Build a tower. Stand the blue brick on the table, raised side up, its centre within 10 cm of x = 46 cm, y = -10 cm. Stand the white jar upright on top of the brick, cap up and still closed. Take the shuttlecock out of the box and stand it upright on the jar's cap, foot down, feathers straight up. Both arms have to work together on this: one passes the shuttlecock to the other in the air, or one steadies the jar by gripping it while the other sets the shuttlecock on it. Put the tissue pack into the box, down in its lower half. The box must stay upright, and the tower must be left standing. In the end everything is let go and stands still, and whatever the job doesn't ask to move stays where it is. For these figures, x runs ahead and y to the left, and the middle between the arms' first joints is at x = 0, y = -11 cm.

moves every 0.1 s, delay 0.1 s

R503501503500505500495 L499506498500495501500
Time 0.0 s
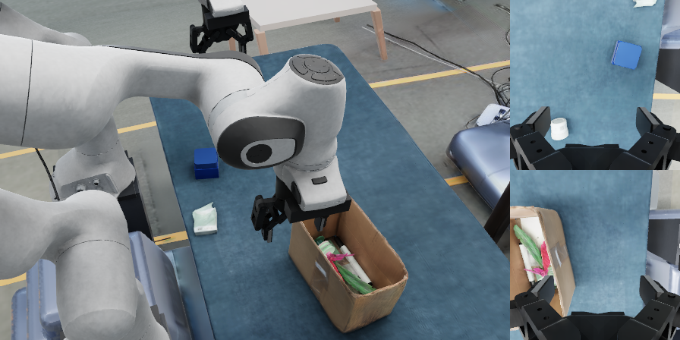C547 R513670371497600498404497471085e402582338 L477664494503600501406503466085e362582454

R505503506501510501495 L497512496501491501500
R509505510502518501488 L495521492501483503500
R513508515502523502492 L492530489502478504500
R516510518502526503486 L491537487502475504500
R518512518502528504492 L491540486501474504500
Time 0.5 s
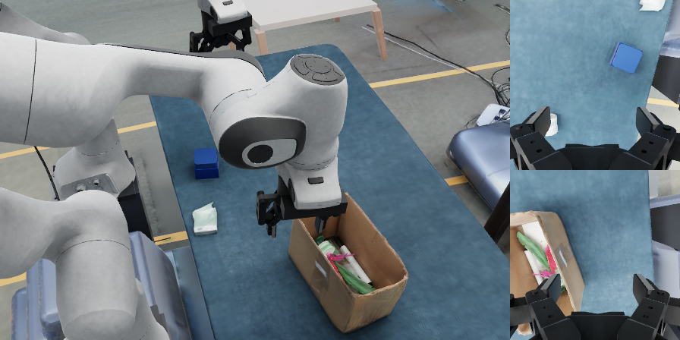C547 R515670374498600500400498491071e404581339 L475669492500600504414502450085e363582453

R519513519503529504488 L491541486500473504500
R519513518503529504495 L491540486500472505500
R519512518503529504492 L492540486500472505500
R518512518502529505500 L492539486500472505500
R518511518502528505495 L493540486500472504500
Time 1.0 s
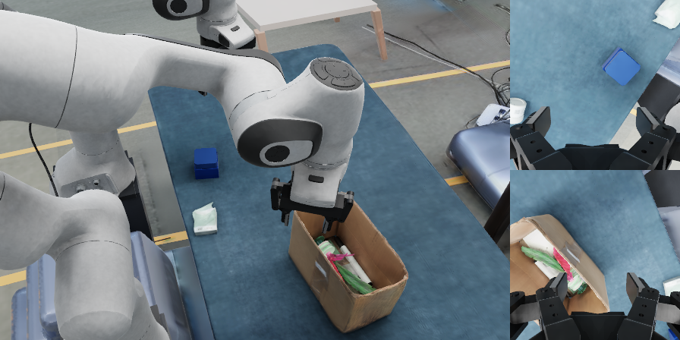C547 R519673380497600504403496523058e411578344 L472680488494600506432500426085e366582450

R518511519502528505500 L492540486500472504500
R519512519503528505500 L492540485500472504500
R519512519503529505500 L491540485500473505500
R519512519503529506500 L491539485500473505500
R519512518502529506500 L491539485500472505500
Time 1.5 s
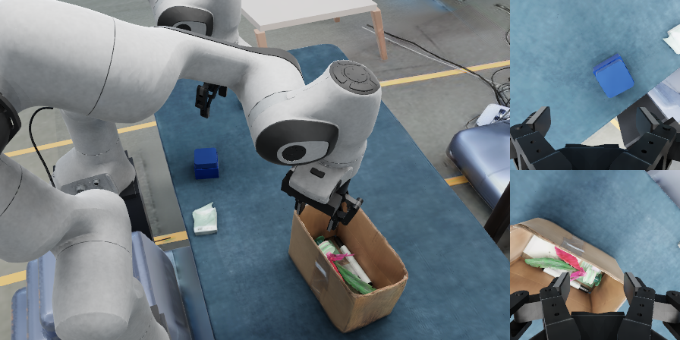C547 R525676386495599509417491556055e419576348 L469692483488599505461500408085e373580448

R519512519502529506500 L491539485500472505500
R519512519502528506500 L491539486500473504500
R518512520503528507500 L492538487500476504500
R518512520503528507500 L492537487499478504500
R517511518502525506500 L493537489499482504500
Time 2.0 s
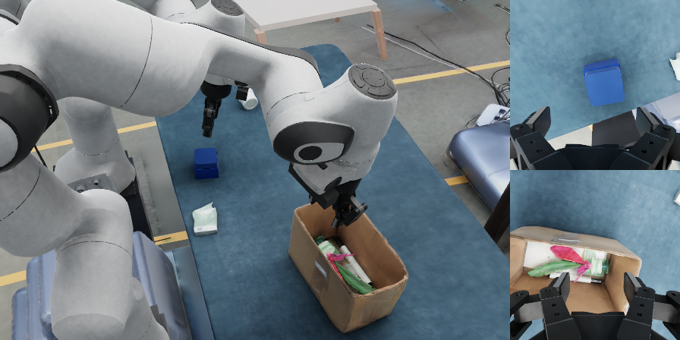C547 R530679392493599513443486581055e427574351 L467704479483598502491501400085e381577449

R515510515502521506500 L494535490499485503500
R512509513502517505500 L495533491499488502500
R510508511502514504500 L496529492498490502500
R508507509502511503500 L496524493498492502500
R507506508502509503500 L496520494498494502500
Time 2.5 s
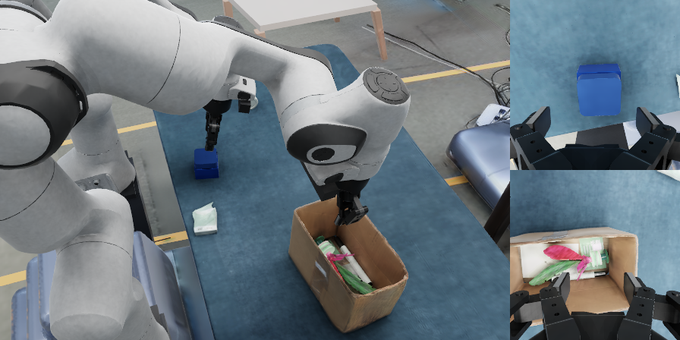C547 R534681395492598516464482592055e433574352 L466713478480598500506501400085e390575452

R506505508501508503500 L497518494499496501500
R506505508501508503500 L497517495499497501500
R507505508501508502500 L497517495499497501500
R507506508502508502500 L496517496499497501500
R506506507502507502500 L496516496
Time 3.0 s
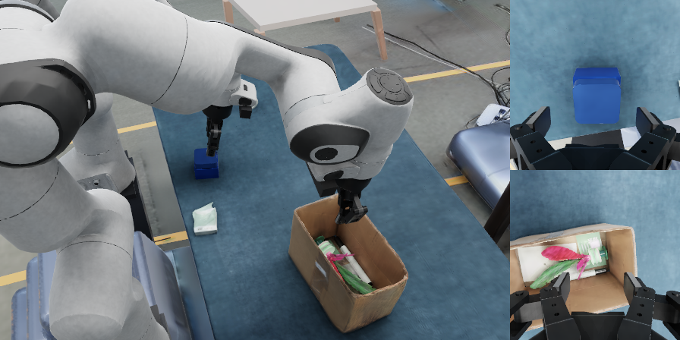C547 R535682397492598517473482594055e435574353 L466718477480598499508501400085e396575455

R505506506502505502500 L495513497
R504505505501503502500 L495511497
R503504505501502502500 L495509497
R503504505 L496507497
R503504504 L496507498
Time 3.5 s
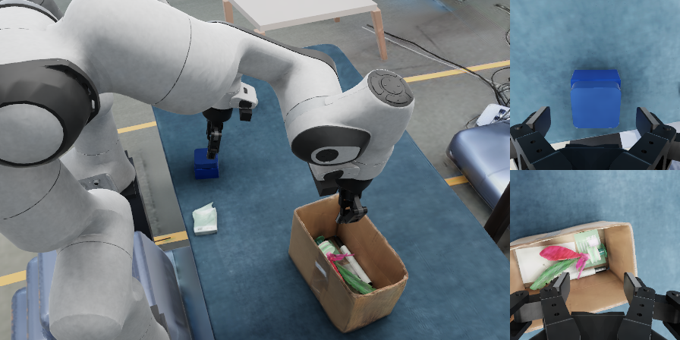C547 R536682398492598518476481595055e436574353 L466720477480598498509500400085e398574456

R503504503 L496507498
R502503502 L496506498
R501502501 L497505498
R500500501 L499503499
L500501499
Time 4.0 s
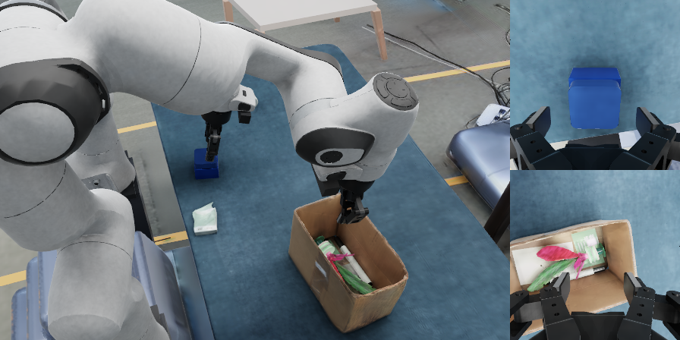C547 R537683398491598518477480595055e438574354 L465721476479598498510500401085e399574457

R499498500
R499498500
R498499499
R498499499
R498499499
R498499499
R498499499
R498499499
R498499499
R498499499
R498499499
R498499499
R498499499
R498499499
R498499499
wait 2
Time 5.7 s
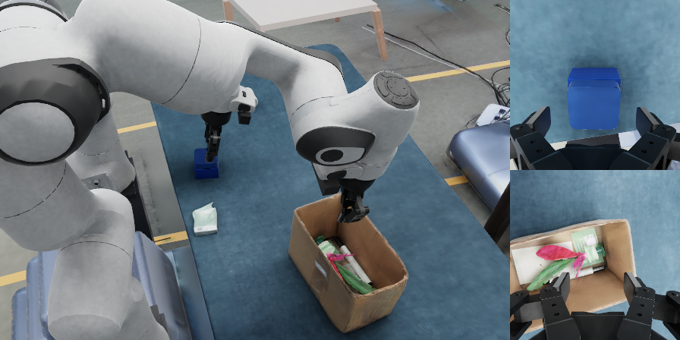C547 R537683399491598519477480595055e438574354 L465722476479598498510500401085e400574457

hold
R499502499
hold
hold
hold
hold
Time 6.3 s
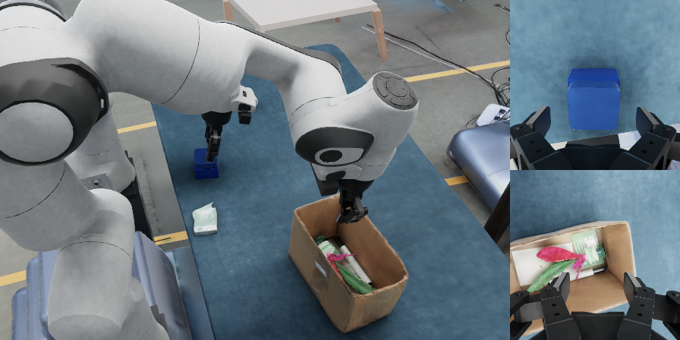C547 R536683398490598518477480595055e438574354 L465721476479598498510500401085e400574457

hold
R503506499500504501500 L497511500
R505512499500508502500 L495523499
R508521498501514503500 L493533499
R512530497501518504500 L490541499
R514537497501520505500 L489540500
R515541498501520507500 L491536500498501503500
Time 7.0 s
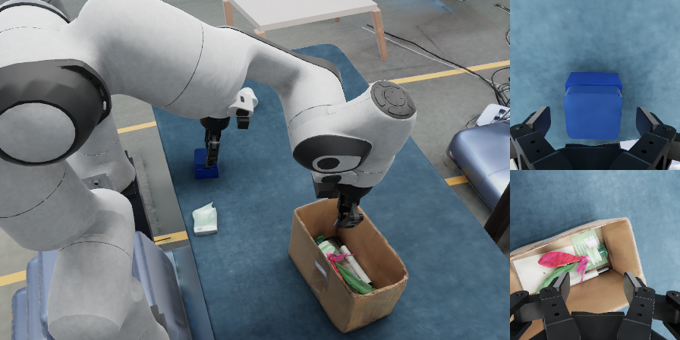C547 R536687397491598520491480597055e439574354 L464727476481598499511501401085e404575459

R514543500502521507500 L494528499498501502500
R513544502502521507500 L496522499
R511540502501519507500 L498515499
R508535503501516506500 L498511500
R507524503501511504500 L499508500
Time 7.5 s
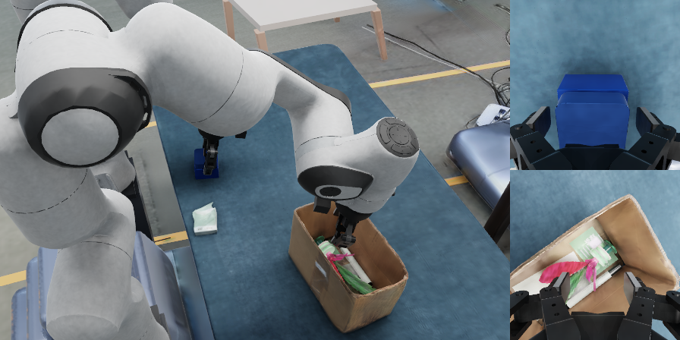C547 R539701396488597523520479596055e449575354 L462733476480598498511500401085e413575466

R507515503501506502500 L499508501
R507509502501503501500 L499508501
R507506502 L499508501
R507505502 L499507500
R507505502 L499506499
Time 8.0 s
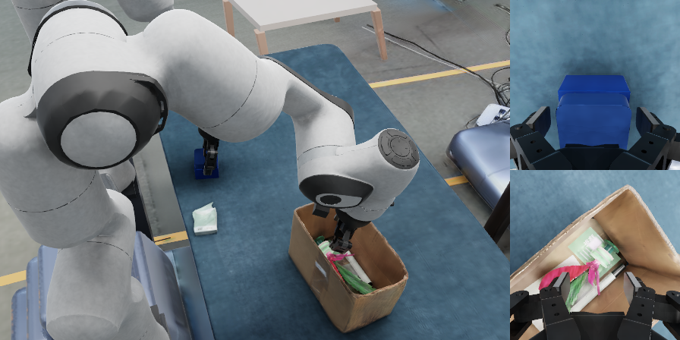C547 R539703397488596524525479595055e452576355 L462734476480598498511501401085e414576466

R506505502 L500504499499501501460
R505505502 L501502500500501501460
R504504503 L502500500500500500460
R504501503 L503498501500500500460
R503499502 L502498501500500500460
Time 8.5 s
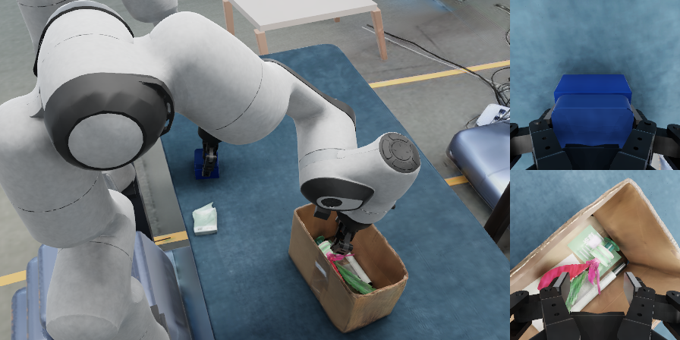C547 R540705397488596525526479594055e454576355 L462736476479598498510500400061e416576469

R502498502 L500499501500500500460
L499499500500500500460
R498499500
R498499500
R497499500
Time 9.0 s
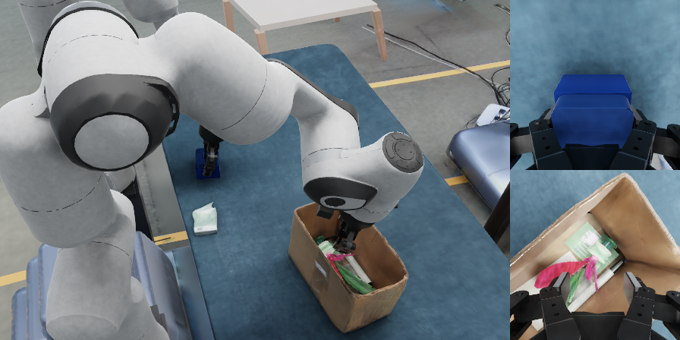C547 R541705397488596525525479594055e455576355 L462736476479598498510500400061e416576468

R497499500
R497499500
R498499499
R498499499 L500486499
R498499499 L501472498
R498499499 L514469490501505500490
L527470483502510498490
L532476479502511498490
L535485473501511499490
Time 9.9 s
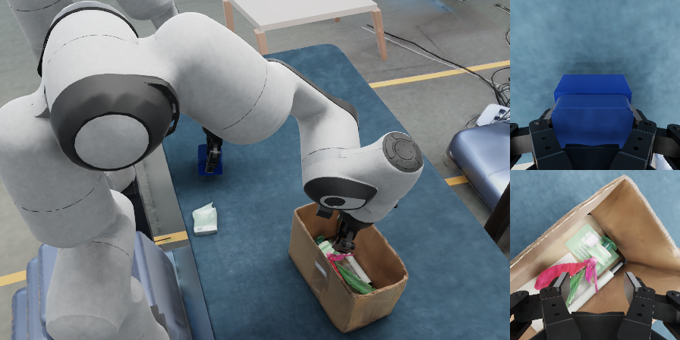C547 R541705397488596525525479594055e455576355 L466730473478598498506500400061e411575464

L536492470500511500490
L538497469500512500490
L530501475500509501490
L532504473499509501490
L534505472499510502490
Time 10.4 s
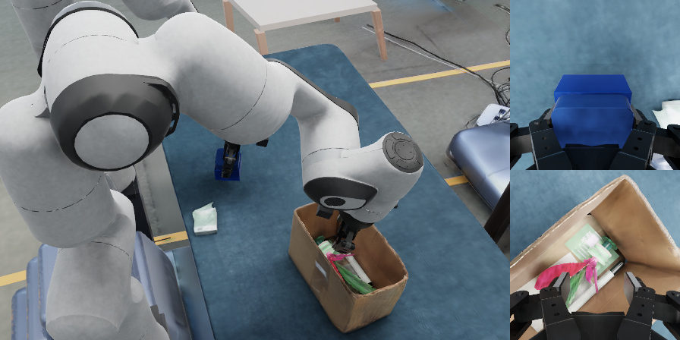C547 R541705397488596525525479594055e455576355 L478726464481598502492501400061e414576464

L538504468500511502490
L532504472500508502490
L534504471500509501490
L535504471500510501490
L538503470500511501490
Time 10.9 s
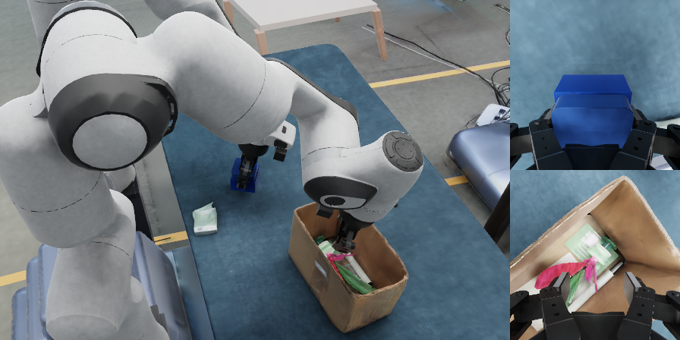C547 R541704397488596525525479594055e454576355 L490726456481598504480500402061e424578468

L532503474500508501490
L529507476500507501490
L525511481500506501490
L523513484501506501490
L519512488501505501490
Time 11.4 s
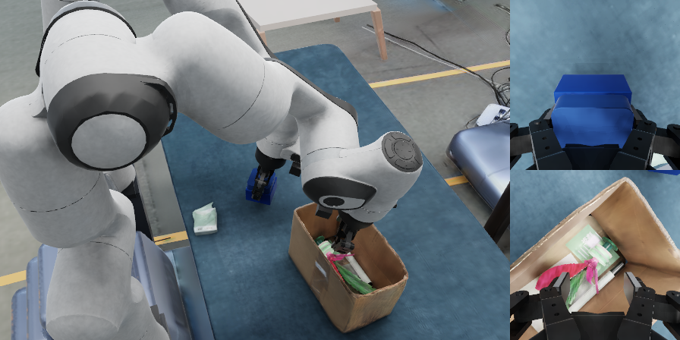C547 R540704397488596525525479594055e454576355 L500728447481598506469500405061e433583471

L514514492501503501490
L509514495
L506514498
L505513498
L506512498
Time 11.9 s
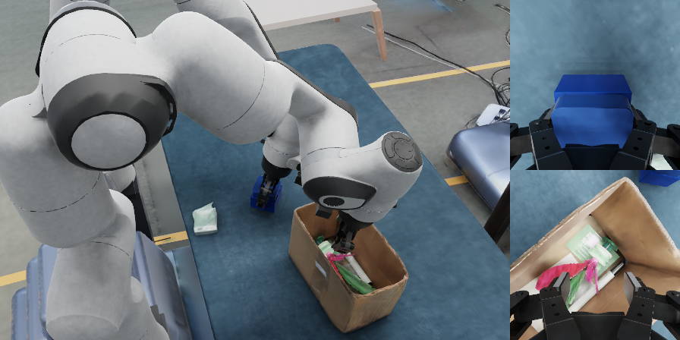C547 R540704397488596525525479594055e454576355 L502732445479598506467499406061e439586473

L507512497
L508512496
L508509496
L508506496
L508504496
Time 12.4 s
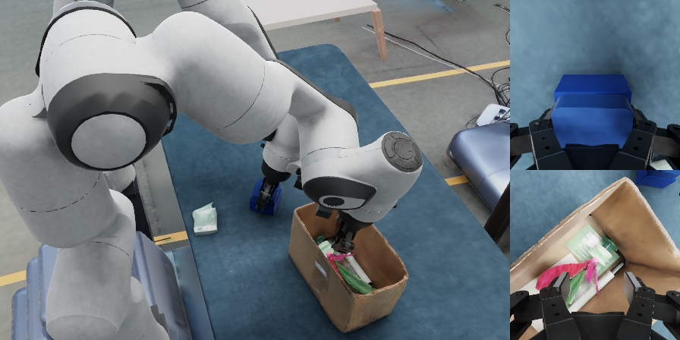C547 R540704397488596525525479594055e454576355 L502735446478597506467499406061e442588474

L508502497
L508502497501500498524
L506502497500500498524
L504502498500500499524
L502502499500500499517
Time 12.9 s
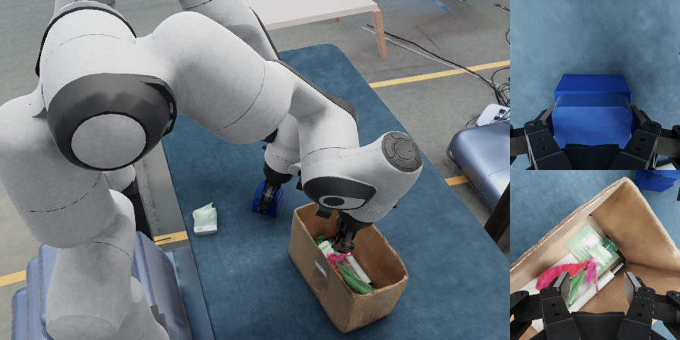C547 R540704397488596525525479594055e454576355 L504735445480598507467500406074e442588474

L500501500500500500505
hold
hold
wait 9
R500508502 L500485501
R499515504500502500500 L500470500
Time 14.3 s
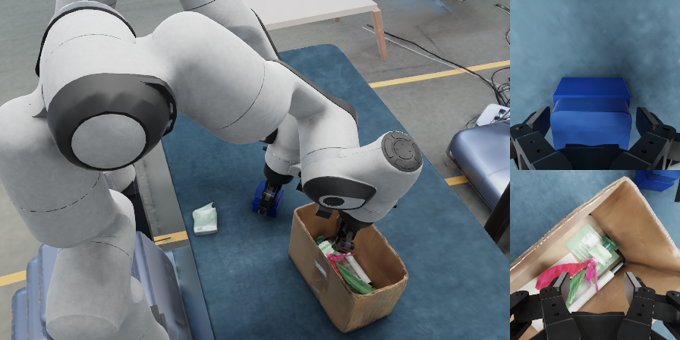C547 R540704397488596525525479594055e454576355 L504736445480598507467500406085e442588474

R497524508 L498459510499502499500
R496531511 L494450519497504499500
R497530512 L491455523497504498500
R498530513 L485467535496506497500
R499529513 L479480542495507497500
